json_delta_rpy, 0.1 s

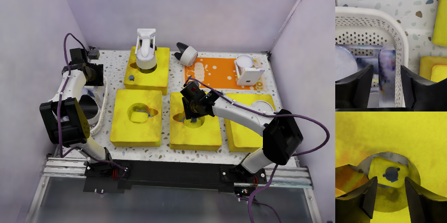R 256 -82 94, 49 9 -87, 26 -96 5, 47. L 392 398 132, 59 8 -80, 5 -100 -5, 45. Camera -165 18 893, 47 3 -88, 4 -100 -1

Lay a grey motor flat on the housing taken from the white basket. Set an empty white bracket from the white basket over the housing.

{"right": {"position": {"x": 0.3, "y": 0.3, "z": -2.8}}, "left": {"position": {"x": -0.5, "y": 0.3, "z": 0.0}, "rotation": {"roll": 0.0, "pitch": 0.2, "yaw": 0.0}, "grip": 0.54}}
